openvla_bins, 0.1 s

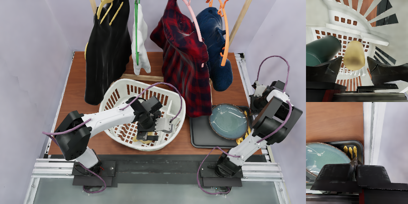R 534 58 1027, 1 18 98, 100 9 -2, 0. L -29 142 921, 32 50 81, -11 86 -49, 86. Camera 965, 1 -48 -88

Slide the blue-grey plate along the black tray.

123 130 128 128 128 128 0 128 123 119 128 128 128 255
